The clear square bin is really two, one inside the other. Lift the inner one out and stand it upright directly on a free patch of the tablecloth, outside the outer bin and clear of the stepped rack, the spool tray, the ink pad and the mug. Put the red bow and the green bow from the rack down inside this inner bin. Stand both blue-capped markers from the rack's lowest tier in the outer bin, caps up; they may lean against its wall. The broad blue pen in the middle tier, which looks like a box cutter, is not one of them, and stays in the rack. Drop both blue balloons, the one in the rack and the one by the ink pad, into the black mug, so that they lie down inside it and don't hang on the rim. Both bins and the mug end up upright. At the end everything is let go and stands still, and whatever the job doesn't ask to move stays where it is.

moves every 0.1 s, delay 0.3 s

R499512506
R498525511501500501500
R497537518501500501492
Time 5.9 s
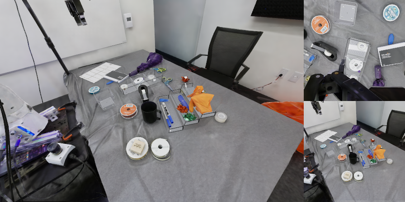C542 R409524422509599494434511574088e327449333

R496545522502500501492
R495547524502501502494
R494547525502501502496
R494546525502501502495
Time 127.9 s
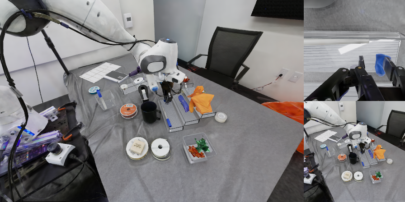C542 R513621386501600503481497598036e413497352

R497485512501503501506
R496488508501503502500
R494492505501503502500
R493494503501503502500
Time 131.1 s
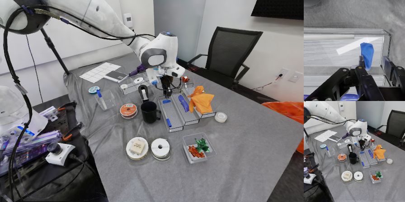C542 R511618390499600503481496598035e412497353

R506512499
R506511499
R506512499
R506512499
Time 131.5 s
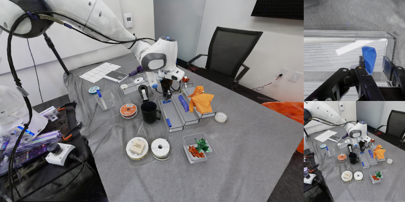C542 R511622390499600504480496598035e413499353

R506512499
R506511499
R506508499
R507506499
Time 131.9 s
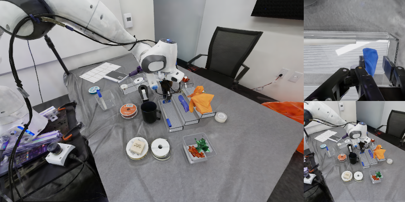C542 R511624390499600504480496598035e413500353

R507504499
R506504499
R506504499
R505504499
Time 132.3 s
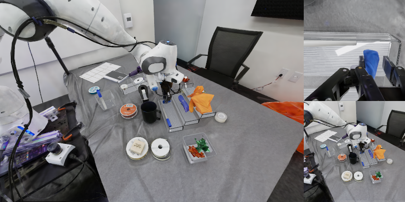C542 R511625390499600504480496598035e414501354

R504503499
R502502499
hold
hold
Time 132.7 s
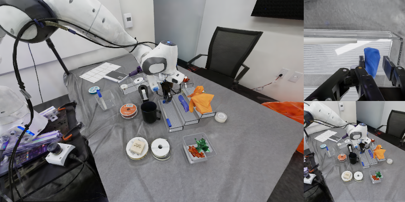C542 R512626390499600504480496598035e414502354

hold
hold
R499499499
R499499498
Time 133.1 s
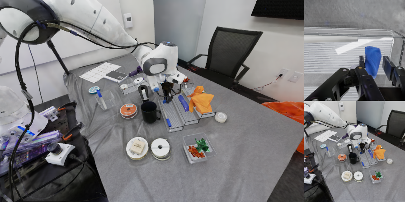C542 R513626390500600504479496598035e414503354

R499499499
R499499499
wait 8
R499499500500500500465
R499499500500500500465
R499499500500500500468
R498499500500501500478
R498499500500501500482
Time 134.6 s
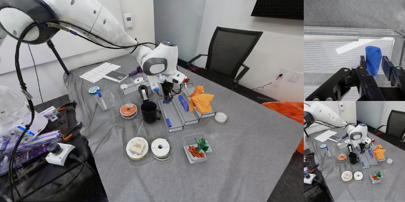C542 R513626390500600503479497598023e414503354

R498499500500501500482
R498499500500500500482
hold
hold
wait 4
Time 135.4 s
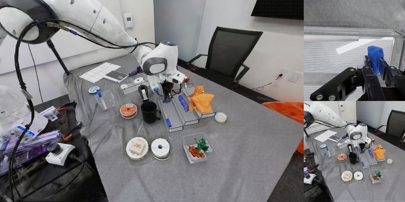C542 R513626390500600503479497598018e414502354

hold
hold
hold
R500489498
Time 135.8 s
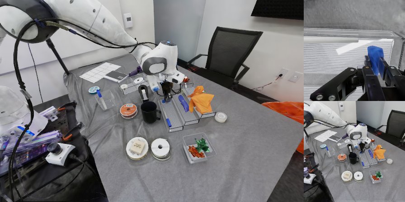C542 R512626390500600503479497598018e414501354

R498478496
R497462495
R495449494
R492438494
R491430496
R481434488
R472442480
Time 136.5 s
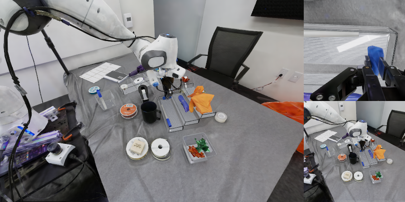C542 R513614389502600503479498598018e411494353

R464464470501501503490
R458482465501500503490
R457494465501499503490
R459499466
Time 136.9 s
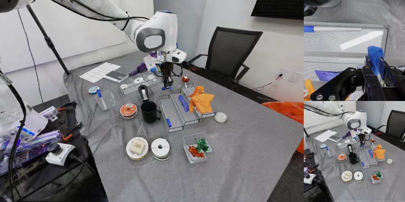C542 R510595384503600501480500598018e404482350

R463500467
R465498468503498499490
R469498470503499498490
R473497474502499498490
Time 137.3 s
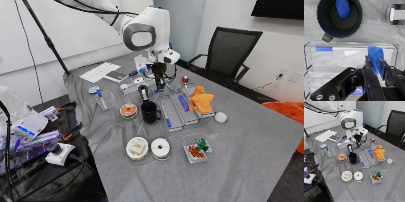C542 R498594372499600499481501598018e397473346

R478498479502498498490
R483498484502498498490
R488498487503498498490
R495498492503498498490
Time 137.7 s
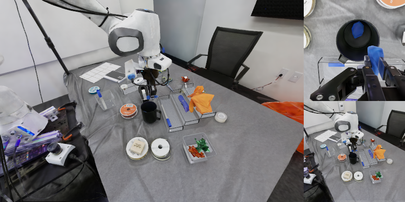C542 R489595363499600498481501598018e391467343

R499500495503498498490
R501502497503498498490
R502504498503498498490
R502505497503499498490
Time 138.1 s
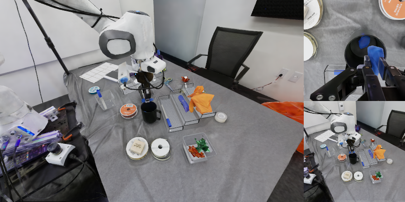C542 R485595359499600498481502598018e388465342

R503505497502499498490
R503505496502499498490
R505503498502498498490
R507501499502498498490
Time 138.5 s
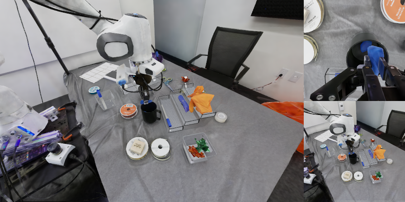C542 R483597358499600498481502598018e388464341

R508499500502498498490
R509498500502498498490
R509498500502498498490
R509498500502498498490
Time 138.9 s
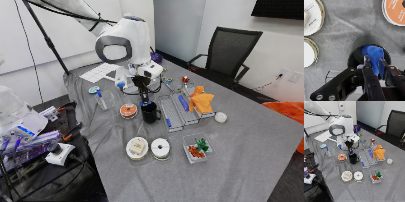C542 R482598357499600498481502598018e388464341

R507499501
R506499501
R504500501
R503500501
R503500501
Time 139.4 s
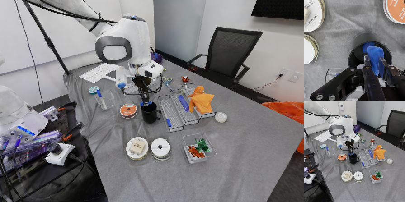C542 R484598357501600499479501598018e388464341

R502501501
R501501501
R500502501
R500502501
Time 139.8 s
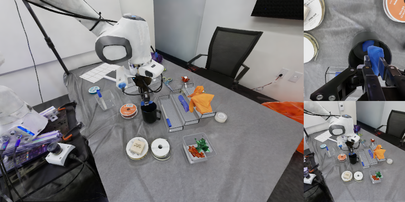C542 R484597357501600500479500598018e388464341

R500502501
R500502501
hold
hold
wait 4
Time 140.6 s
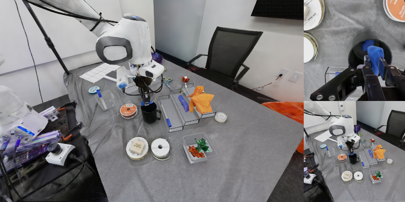C542 R485598357501600500479500598018e388465341

R500505501
R501510502
R501513502
R502513502
R503512502
R504511501
R503510501
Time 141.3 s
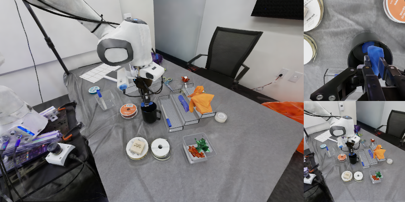C542 R484601358500600500479500598018e390466341

R503510501
R503508500
R503505500500500499517
R503502500500500499517
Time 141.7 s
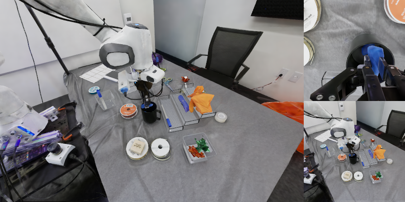C542 R484604358499600500479499598018e391467341

R503501500500500498517
R502500500500500498508
R502501500
hold
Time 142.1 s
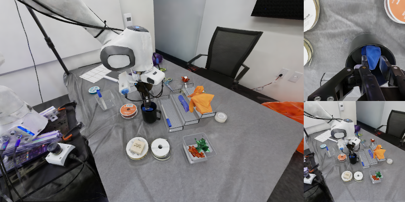C542 R484605358499600501479499598034e392468341

hold
hold
R498500499
R498500499
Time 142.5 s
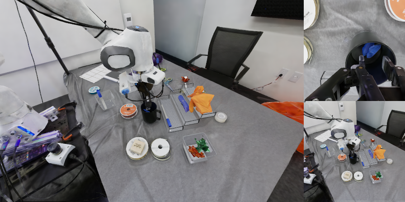C542 R485605358500600501479499598034e392468341

R498499498
R498499498
R499499498
R499498498
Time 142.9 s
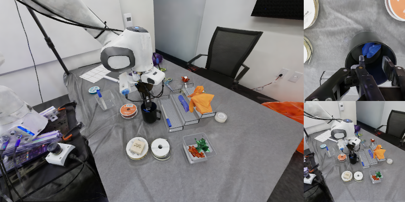C542 R485605358501600501479499598034e392468341

R499498499
R499498499
R499498499
R499498499
R499498499
R499498500
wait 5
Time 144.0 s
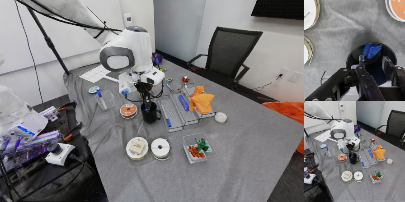C542 R485605358501600501479500598034e392467341

hold
R501488499
R502475499
R515471495503501502511
R526471492506502504511
R532477491508502505509
R540487489511501505513
R546497491513500506513
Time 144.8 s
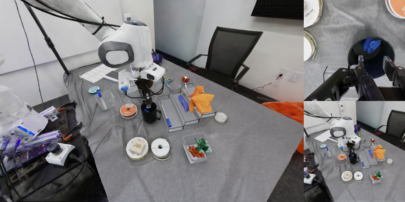C542 R488598357502600501480500598045e390466341

R550505493514500506512
R553515494514500506516
R554522496515500506510
R552526497515499505508
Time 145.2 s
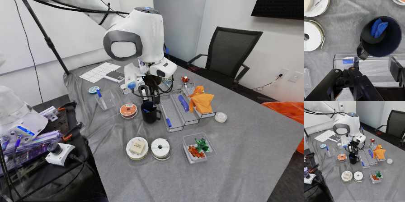C542 R498592352500600508483492598059e394470338

R541533501513499504500
R530536503510499503500
R520536506508499503500
R514531508507499503500
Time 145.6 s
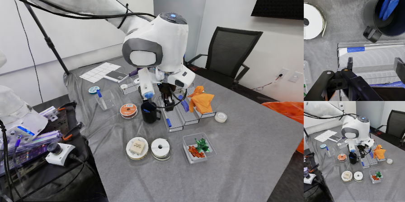C542 R510597348497599516485483597069e403480334

R512524508507499502500
R510519507506498501500
R508515506506498501500
R507514506506499501500
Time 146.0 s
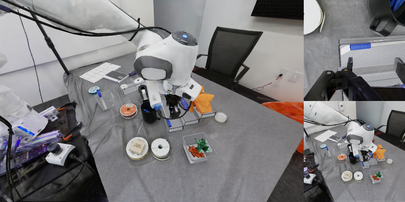C542 R513607348495598519485481597069e409488333

R507513505506499501500
R507514505506499500500
R507514505505499500500
R507513505505499500500
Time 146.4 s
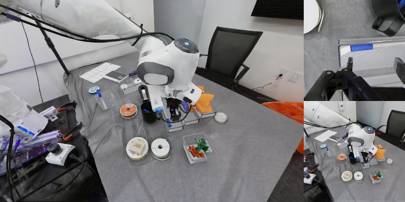C542 R513610348494598519485480597069e410491332

R508510505505499500500
R508508505505499499500
R508507505505499499500
R508506505505499499500
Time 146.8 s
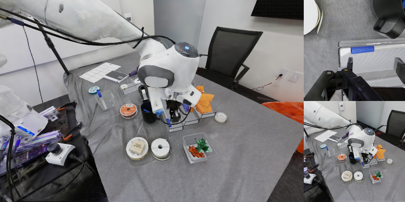C542 R513612348493598519485480597069e411492332

R508506505505499499500
R507505504505500499500
R505504502503500500500
R503502501
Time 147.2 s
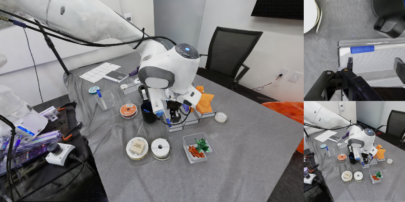C542 R514613349494598521484478596069e412493332

hold
R499499502
R497498501
R497498500
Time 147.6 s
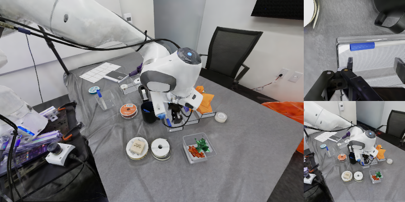C542 R516614349494597523484476596069e413495331

R497498499
R497498499
R497498499
R497498499
R497498499
R498498499
R498498499
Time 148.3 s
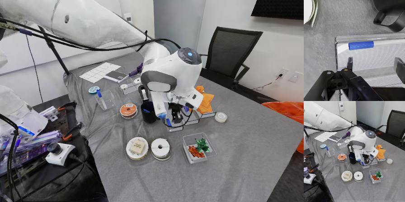C542 R516614350494597524484476596069e413495331

R498498499
R499499499
hold
hold
hold
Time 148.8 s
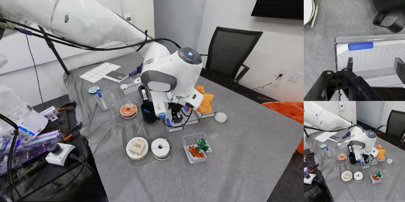C542 R516614350494597524484475596069e413495331

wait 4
R500508501
R501515502
R502522502
R503528502
R504530501
R506531500
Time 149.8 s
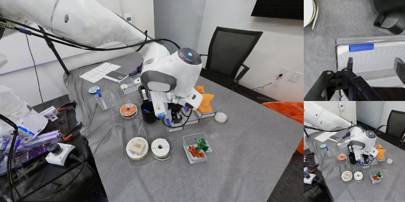C542 R514615350493597523484476596069e413496331

R506525500500500497500
R505520499500500496500
R503514499500500496500
R501510500500500496500
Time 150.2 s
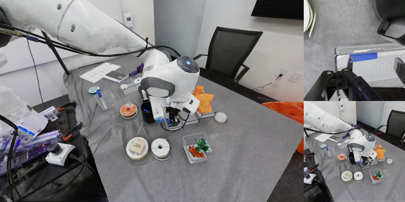C542 R512622350490597523485475596069e414498331

R501507501501499497500
R502505502501499497500
R504504507501499497500
R506504512
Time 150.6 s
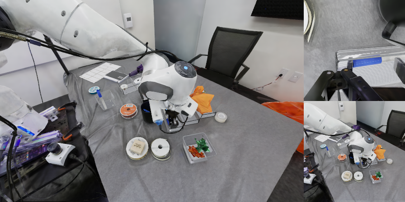C542 R512624350491597523485476596069e414499331

R509504517
R511503519
R514503520
R517503520501501497500
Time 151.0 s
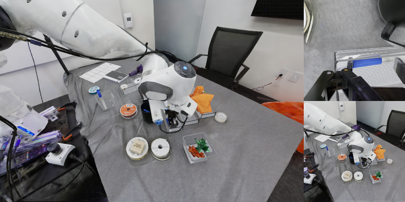C542 R511624351491597523484476596069e414499332

R516504512501502497500
R514506505501502498500
R507507500501502498500
R501508497
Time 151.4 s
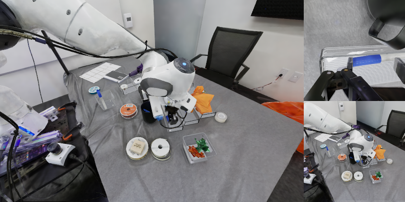C542 R512623356491597523483476596069e415499334

R498508498
R495507499501502498500
R498505501501502497500
R500502502501502497500
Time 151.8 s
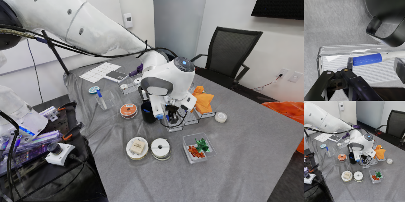C542 R512624356491597523483476596069e415499334

R506500507501501497500
R511499512501501497500
R514499517501501497500
R518500520501502498500
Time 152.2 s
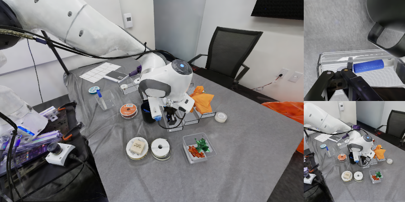C542 R510625356491597522483476596069e415499334

R522501521501502498500
R524503521
R523506519
R522508517
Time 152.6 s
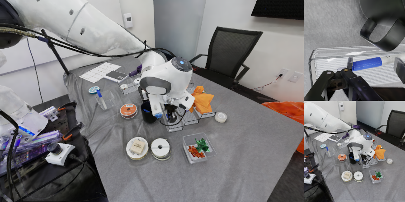C542 R512624360492597522483477596069e415499336

R519506511
R516503505
R511490501
R508478498
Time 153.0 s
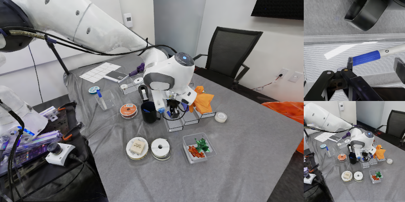C542 R516623365493597523483476596069e416501338

R506480498501497499500
R503484498500492498500
R501491498500485497495
R499496498500479496495
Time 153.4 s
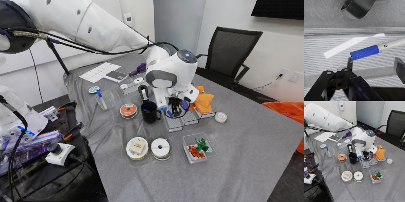C542 R518619365493597523483476596069e416502338

R498499499500475496492
R497499499500474496500
R498497499500473495493
R499496499500473495500
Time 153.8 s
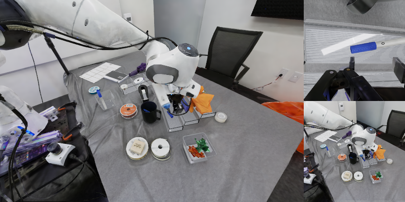C542 R518617365493597521467478592062e415500338

R498496499501472495493
R497496499501472495500
R497496498501472495494
R497496498500473495500
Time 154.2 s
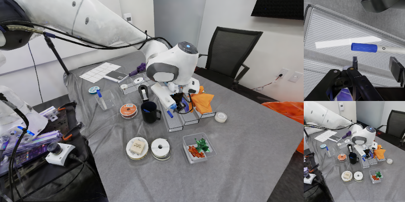C542 R517616365492598518444480580054e415500338

R496495498500473495494
R496495499500472495500
R496495499500472495493
R497495499500472495500
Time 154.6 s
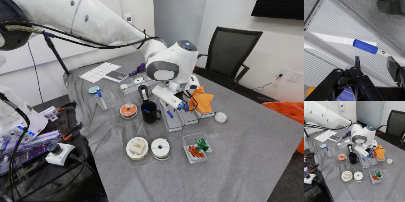C542 R517615365492598516424484563047e415499337

R497495499501473495492
R497496499501473495500
R498496499501472495493
R498495499501472494500
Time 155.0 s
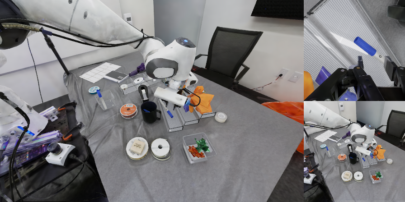C542 R515614365492599512409487540040e414498337

R499495499501472494493
R499495500501473493500
R500495500501473493493
R501495500501473492500
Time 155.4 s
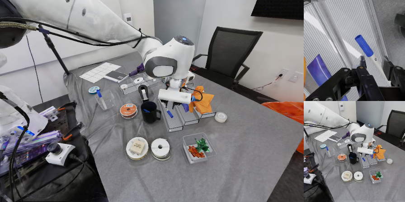C542 R514613365492599510402490515031e414496335

R502499501501474492492
R502503501501475492500
R503508501502482494500
R504511502502489495500
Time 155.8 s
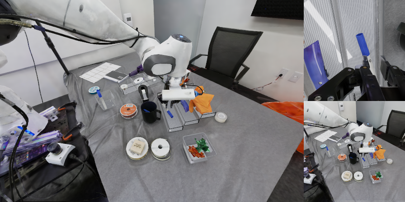C542 R513613364493599508401494489024e413495334

R505511502502494496500
R508511502502496496500
R509512503503497496500
R510514503503498495500
